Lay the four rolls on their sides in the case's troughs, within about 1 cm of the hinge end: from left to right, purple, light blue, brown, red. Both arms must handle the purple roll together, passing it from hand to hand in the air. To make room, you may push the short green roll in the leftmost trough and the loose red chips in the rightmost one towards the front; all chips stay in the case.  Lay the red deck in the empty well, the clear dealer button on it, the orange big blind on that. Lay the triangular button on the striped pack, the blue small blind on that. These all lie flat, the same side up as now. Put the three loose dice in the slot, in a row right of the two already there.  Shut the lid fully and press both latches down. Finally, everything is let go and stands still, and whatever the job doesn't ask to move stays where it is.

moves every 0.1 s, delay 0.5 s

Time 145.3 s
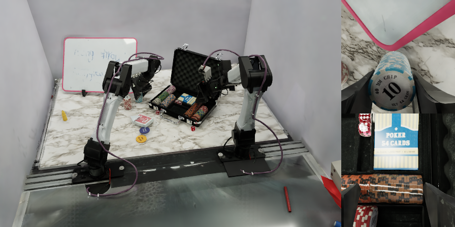C539 R536714554426553542552504585076 L457725567456580542571502570040

R471488507485503503500 L498472484
R470495505481504503500 L498462486
R472495506482504502500 L498459487
R468491507483504503500 L498449488
R467489506482504503500 L500440493505501499490
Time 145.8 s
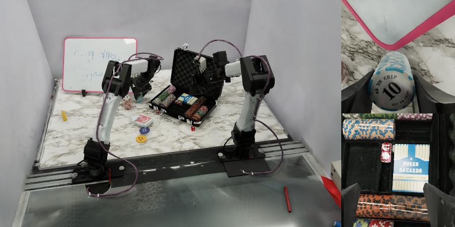C539 R526701553421548538547508588076 L457725567457580542571501570040

R470491508484504503500 L501436499508501498490
R466490507483503503500 L501435497512504498490
R464490505481503504500 L501434494514507498490
R467490505483502504500 L500437492515508498490
R463489504482501505500 L501443489517512498490
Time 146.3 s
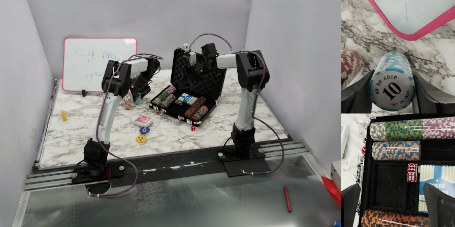C539 R513696553418552527545528585076 L456724561455582536571509570040

R462489503481501505500 L504452489519515498490
R465489505483501504500 L505460490519515498490
R462490502483501505500 L506460491521518498490
R461491500481501505500 L505458492524520498490
R469494501485501504500 L505459496522517498490
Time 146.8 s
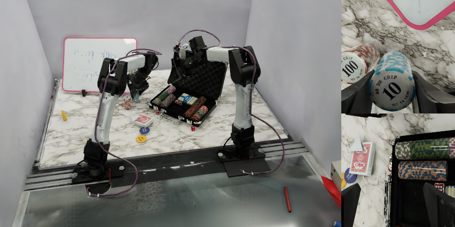C539 R499691553416553516544546577076 L454715558457581539574507567040

R470500498487501503500 L505457495524518498490
R472507493489501503500 L507455498527520497490
R478506497493502503500 L507459491528524496490
R483504503497502503500 L508457488529526496490
R490502509501502503500 L515452498531527495490
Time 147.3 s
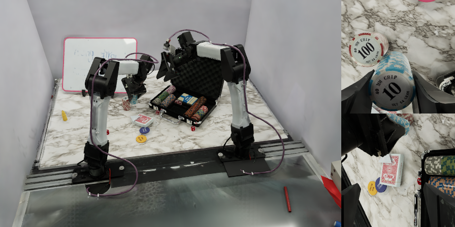C539 R486686552414550504540564566076 L453714547466578553585502552040

R494503513502502502500 L519451505532527495490
R494503513503502502500 L525452514532527495490
R494503513503502502500 L530453519532527494490
R495502512504502502500 L533453523531527494490
R496499510504501502500 L534451526532527494490
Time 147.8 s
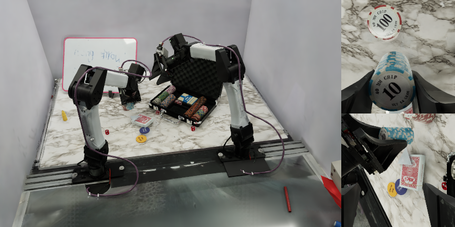C539 R478686547413550496539572557076 L450713536481570569595497530040

R498496508504501502500 L535447527533527493490
R500497506 L535447526534528493490
R501499504 L529451522529521494490
R501500502 L527454520527520494490
L526456518525519495490
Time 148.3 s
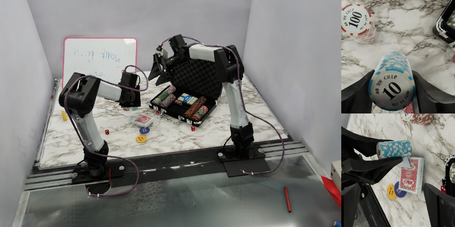C539 R477688548413549497539573556076 L456713534506558581600493498040

L525456517525519494490
L520458514523514494490
L520458512522513494490
L519457511522513494490
L519457512522514495490
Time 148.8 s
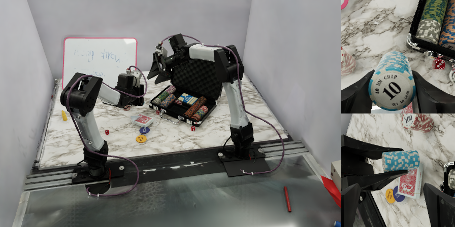C539 R476687550412547498538572558076 L463709539528543586596493473040

L519458511522514495490
L518458510522513495490
L516458509521510494490
L513457508519508494490
L510458507518506494490
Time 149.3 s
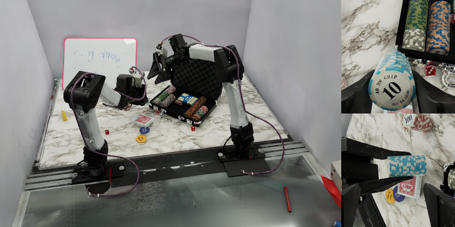C539 R476687550412547498538572558076 L468709541540536584591494459040

L509459506517504495490
L508460507516504495490
L507461506515503495490
L507463506515503495490
L506466505513502495490
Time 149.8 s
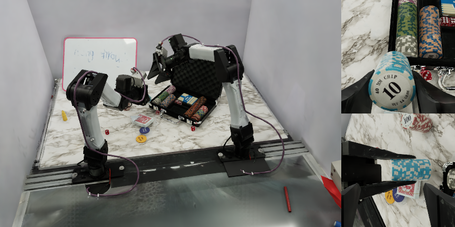C539 R476687550412548499538572558076 L471708542548531582587496450040

L504469505512501496490
L503474503509501497490
L502481503507500498490
L501490501504500499490
hold
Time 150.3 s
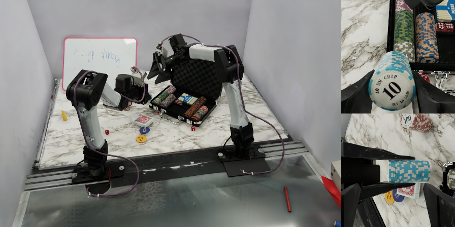C539 R476687550412548499538572558076 L472705543551527582585497448040

L499504500
L499505500
L499505500
L499505500
L499505500
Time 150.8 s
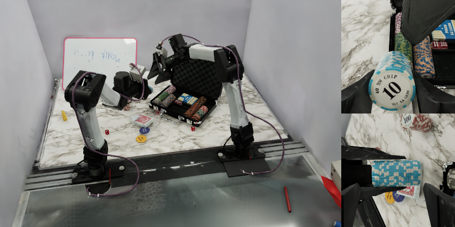C539 R476687550412548499538572558076 L473697545553516584585500447040

L499505500
L499504500
L499504500
L499504500
L499504500
L499504500
L500504500
R495504500500500500510 L500504500
R490508499500500500510 L500504500
R489510500500500500508 L499504500
R487512499 L500503500
R485514498 L500503500
R485515497 L500502500
R487514498
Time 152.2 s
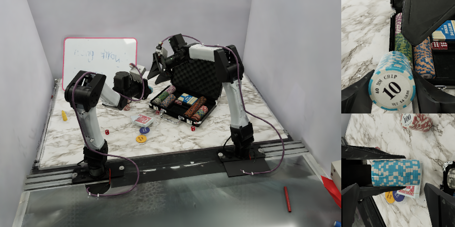C539 R477687550412548499538572558081 L473697545553516584585500447040

R489515498
R490517497
R490520495
R491519495
R493517496
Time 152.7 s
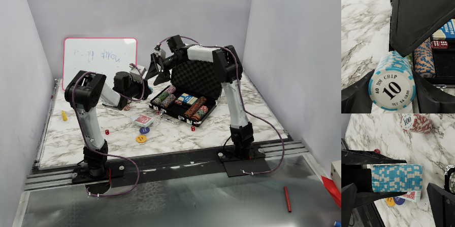C539 R474689549412548499539572558085 L473698544552517583585500447040

R494514498
R495512498
R495513498
R496513497
R496512497
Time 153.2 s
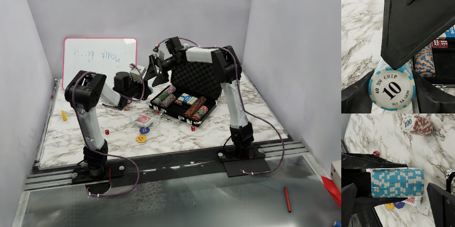C539 R472690549412548499538572558085 L473698544552517583585500447040

R497508498
R498502500
hold
R500497501
R501498500
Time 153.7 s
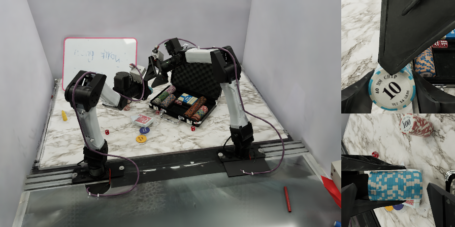C539 R471692549412548499538572558085 L473698544552517583585500447040

R501498500
R501498500
R501498500
hold
hold
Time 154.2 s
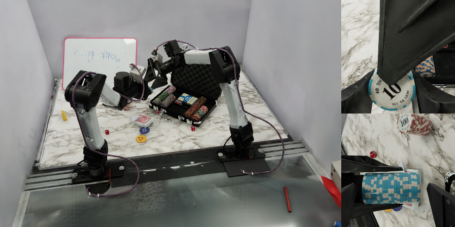C539 R471694548412548499539572558085 L473698544552517583585500447040

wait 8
R500499500500500500460
R500499500500500500460
R500499500500500500460
R501499500500500500460
R501499500500500500460
R501499500500500500460
hold
hold
hold
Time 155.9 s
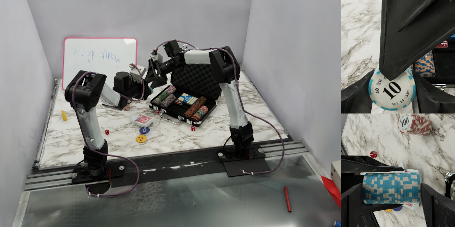C539 R471694548412548499538572558067 L473698544552517583585500447040

hold
L501500500500500500522
L500500500500500500522
L500500500500500500521
R499497500 L500503499
R497495500502499502490 L500506498497500501500
R497495500502499503490 L500506498497500501500
R498495501502499503490 L499506499497500501500
R498495501502499502490 L492504487497500501500
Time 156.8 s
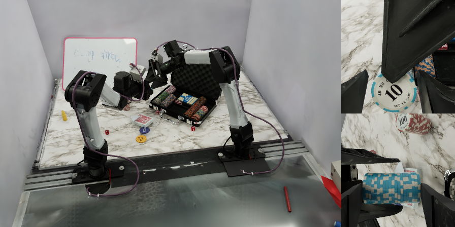C539 R471695548413549499540572557067 L473697545553515584585501447060

R497494501502499503490 L484502475497500501500
R497493501502499503490 L478500471495499501500
R498494501502499503490 L474499473494497502500
R505491507503499501490 L477505485488496504500
R512487513504499500490 L479517491482495506500
R520489518509500497490 L479526499476493508500
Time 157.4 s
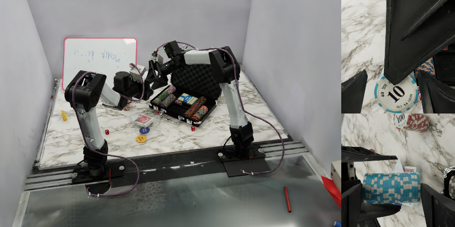C539 R471696548413550499541572556067 L472697544552516584585500447061

R527490523514501496490 L478521507475491509500
R533496525518501494490 L477518511475489510500
R537500524522502491490 L475523511473488511500
R540504523524503490490 L473532508470487511500
R542509523525504488490 L472534505470487511500
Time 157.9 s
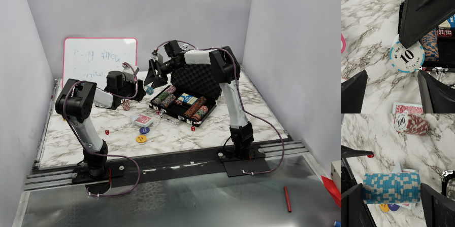C539 R472695550413549500539570559067 L464696538547524585588498452061

R541512526526504488490 L471531504470487511500
R539511531527504489490 L471528504471487511500
R539509533529504489490 L472525504471486511500
R539507534530504489490 L472525503471486511500
R537506534529504490490 L478522496477489508500
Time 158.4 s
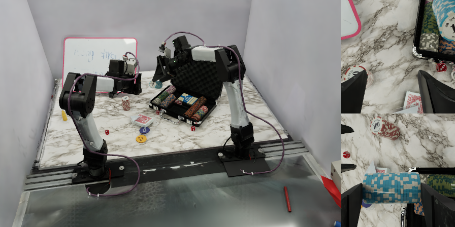C539 R483694558415551512543554572067 L457698544534549580593496462061

R534506533528504491490 L484518490484492505500
R528510531525504492490 L489514485489494502500
R524514527521503493490 L493508489493496501500
R516518522516503495490 L495505493495496500500
R510518518512503497490 L495504496497497500500
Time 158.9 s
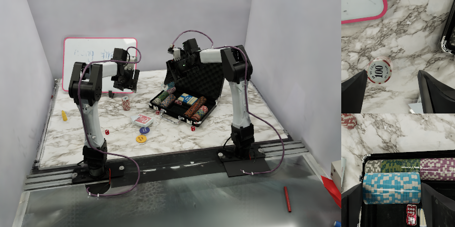C539 R497700566421555528549528582067 L449703551517573566597499475061

R506514516509503498490 L496503498498497500500
R504515514507503498490 L497501500
R504517513505503497490
R504522511503503497490
R505523509502503496490
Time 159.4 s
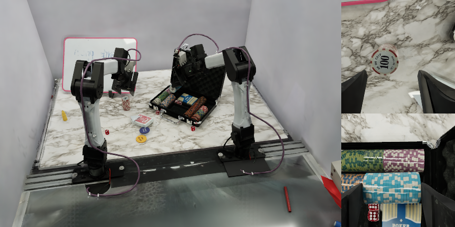C539 R506706572425553539551508586067 L447706548513580559598500479061

R505522509501503496490
R505519508501503496490
R504516507501504497490
R502515504501504497490
R501515501500504497490
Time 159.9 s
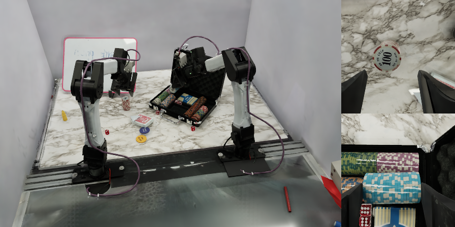C539 R506708574424549542550503586067 L446707547511581558598500481061

R500514500500504497490
R500511500500504497490
R499509501501503497490
R498507502501503498490
R498505502501503498490
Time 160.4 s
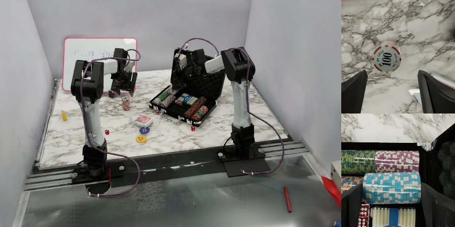C539 R506710574424550543550503586067 L446707547511581558598500481061

R498505502501502498490
R498505502500502498490
R498505502
R499504502
R500504502
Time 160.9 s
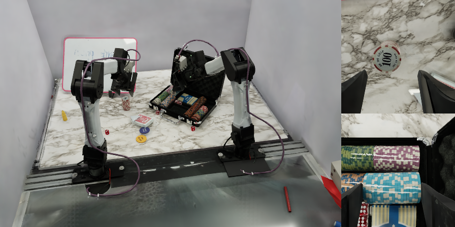C539 R507712573425551543551502586067 L446707547511581558598500481061

R500504501
R500504501
R500503501
R500502501
hold
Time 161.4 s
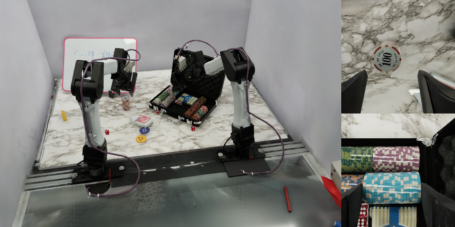C539 R506712573427551545552500585067 L446707547511581558598500481061

hold
R500498501
R500498501
R500498501
R500498501
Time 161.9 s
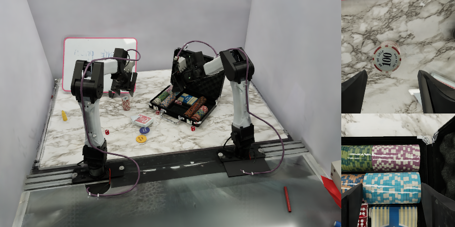C539 R506713573427552545553501585067 L446707547511581558598500481061

R500498501
hold
R500498501
R500498501
R500498501
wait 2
R499498503 L497511504
R499498505501501501490 L494521508
R499504505500501500490 L494532508
R500511503498500499490 L495538504
R500512502 L498533497
R500510502 L500529495
R501507501499500499490 L501524495
R501505501 L501524495
R501505501 L501524493497502500500
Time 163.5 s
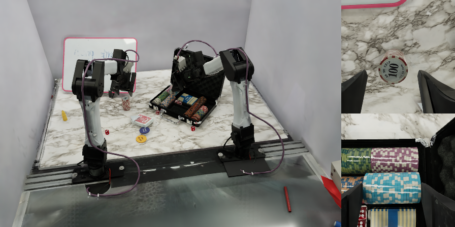C539 R506713574427552545553501585067 L444710551510580560599500483061

R501504501 L500523492497502500500
R500502501 L500521492497502500500
R500502501 L500522491497502500500
R501501501 L501522491497502500500
R501501502 L502522490497502500500
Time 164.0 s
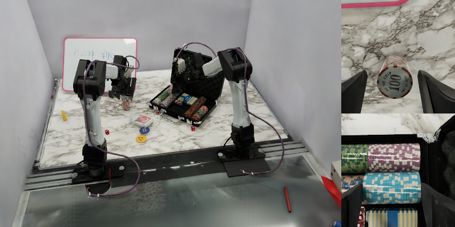C539 R506717574428554544553503585067 L444717552510579560599500483061

R500501501 L501519490496502500500
L501515490497502500500
L502513491497502500500
L502512490497502500500
L501512489496502500500
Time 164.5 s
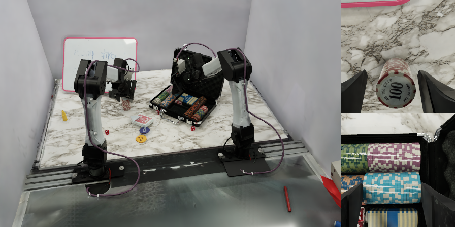C539 R506717574428554544553503585067 L443721552510579560599500483061

L501513489496502500500
L501511490496502500500
L502508493497501500500
L501504496
L501502498
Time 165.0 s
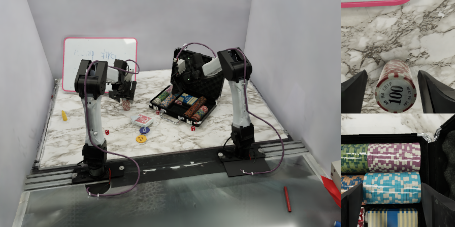C539 R506717574428554544553503585067 L443722552510579561599500483061

L501501498
L501501498
hold
R500500500500500500514 L500501499500500500460
R500500500500500500509 L500501499499500500460
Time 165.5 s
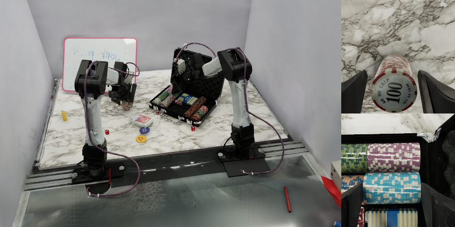C539 R506717574428554544553503585067 L444725550511580558598500482061

R500500500500500500509 L500501499500500500460
R502504496 L500500499500500500461
R504509492495500498500 L500500499500500500461
R504510491494500497500 L499500499500500501461
R504503492496500498500
R503496493498500499500
